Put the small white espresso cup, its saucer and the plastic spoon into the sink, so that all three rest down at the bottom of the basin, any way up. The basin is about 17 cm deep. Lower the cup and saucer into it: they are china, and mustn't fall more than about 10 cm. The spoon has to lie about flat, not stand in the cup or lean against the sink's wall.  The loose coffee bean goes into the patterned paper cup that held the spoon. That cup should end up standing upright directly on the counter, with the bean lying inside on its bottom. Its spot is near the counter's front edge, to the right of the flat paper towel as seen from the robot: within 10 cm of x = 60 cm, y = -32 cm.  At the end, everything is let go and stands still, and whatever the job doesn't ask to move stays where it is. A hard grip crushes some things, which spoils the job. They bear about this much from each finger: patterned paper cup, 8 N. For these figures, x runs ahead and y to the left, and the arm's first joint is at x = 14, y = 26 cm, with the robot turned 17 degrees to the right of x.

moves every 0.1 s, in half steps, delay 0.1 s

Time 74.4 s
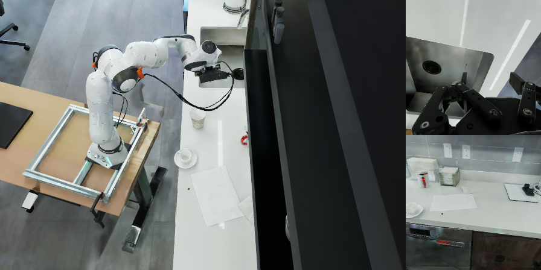C557 R505860580498595533402504480081e410758500

R436478319488494500500
R438476324490494500500
R439476326490494498500
R441476328490494498500
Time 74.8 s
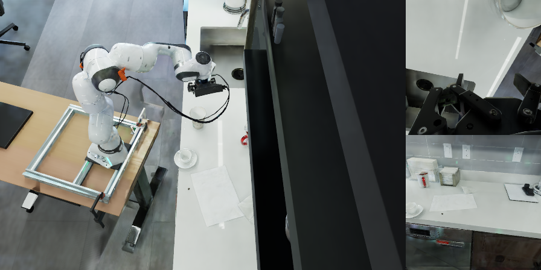C557 R498860552498597523403504476088e396753495

R443478329488492498500
R443478327486492498500
R445478327486492498500
R447478327486492498500
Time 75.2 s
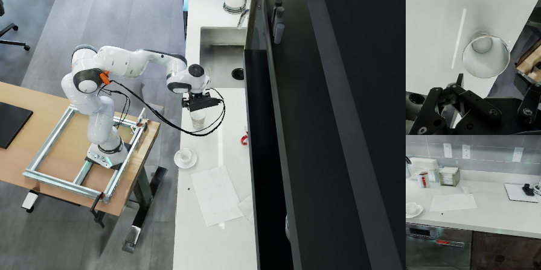C557 R491860524498599516404503472088e383751492

R449478328488492498500
R451478330488492498500
R451480332488492498500
R453480332488492498500
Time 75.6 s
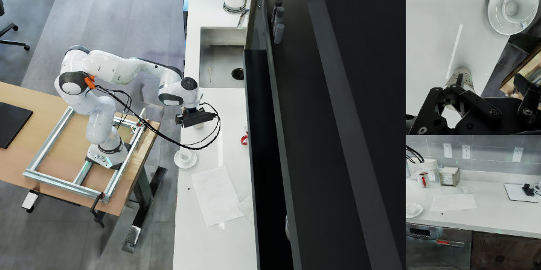C557 R485859496499600507406502467088e373752490

R456502351488492498500
R461522368490494500500
R477542419494496499500
R494554461
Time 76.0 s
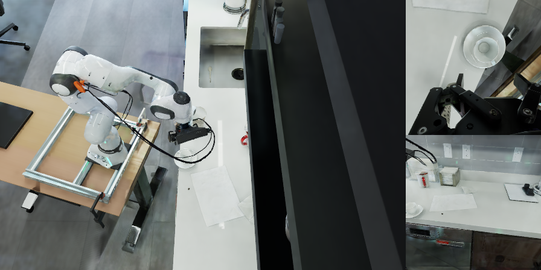C557 R479861474499600500407499464088e368752489

R506538489
R512520498
R516504499
R518494499
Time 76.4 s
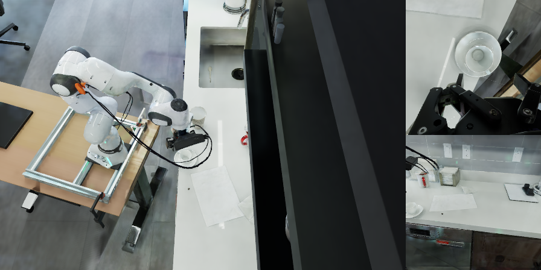C557 R476868469499600499407498463088e369752489

R516492499
R512494500
R510496500
R508498503
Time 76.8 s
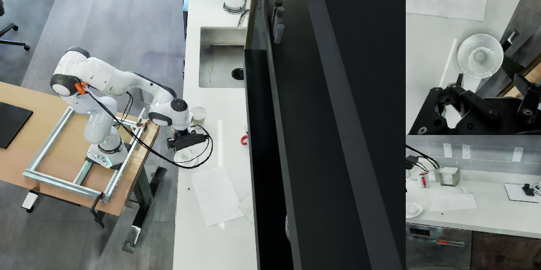C557 R477868469500600499407500463088e370752489

R503500505
R501500506
R499500504
hold
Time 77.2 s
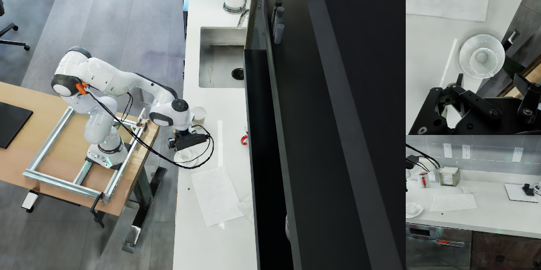C557 R478867469500600499407500463088e371752488

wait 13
R501522494
R505544485
R507572481
R512596478
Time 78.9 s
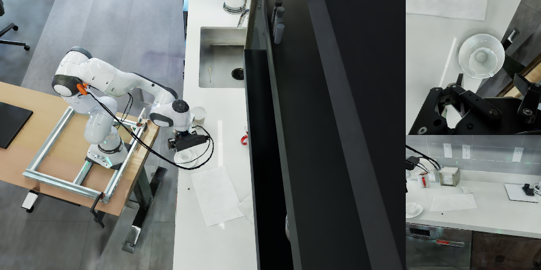C557 R478869469499600500407499463088e373752488

R511600482
R508594487
R508564491
R507538493
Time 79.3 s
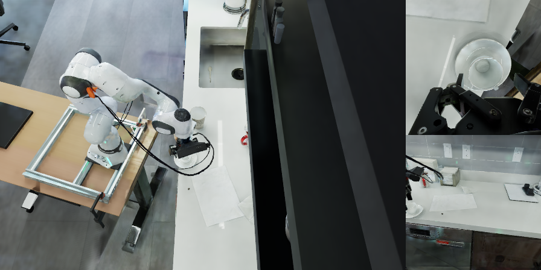C557 R478881467498600500407498464088e381751486

R507518495499498496460
R507508495499498494460
R509506495499498494460
R505506497499498496460
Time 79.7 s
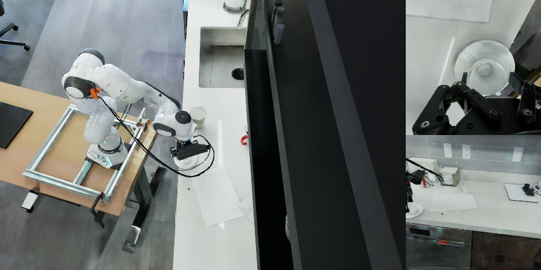C557 R479884466498600500407499464070e384751486

R500508498500498498460
R498508498500500498460
R496508499500500500460
R496508499500500500460
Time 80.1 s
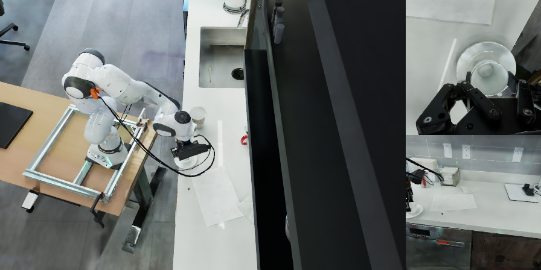C557 R480884466500600500407500463064e384751486

R496508499
R496508499
R496508499
R496508499
R496480499
R496454499
R494412499
R494374501
R494346501
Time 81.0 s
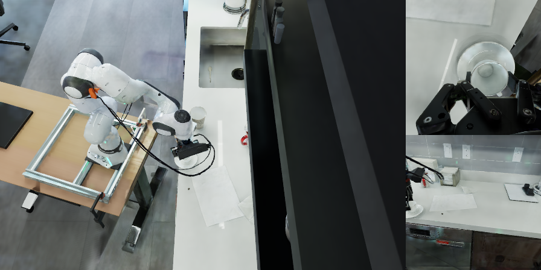C557 R480880466500600500407500463064e381751486

R492334501
R488352500
R486374500
R486418500
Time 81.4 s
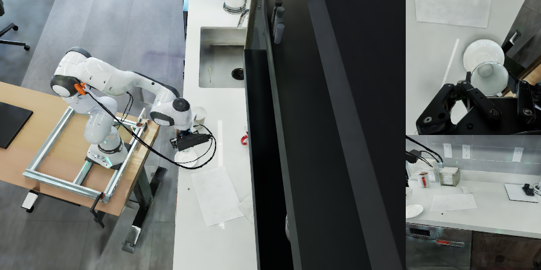C557 R481860466502600500407502463064e370752488

R486452500
R488474500499500506490
R488484500499500506490
R488484498499500506490
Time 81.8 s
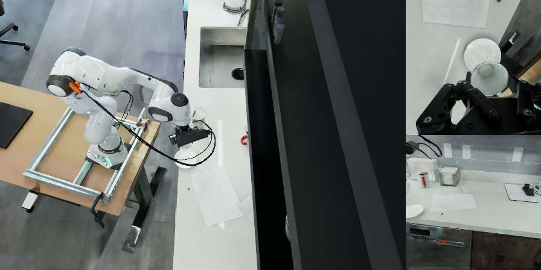C557 R480854466503600500407503463064e366752489

R488484498499500506490
R492484499
R494486497
R496490497
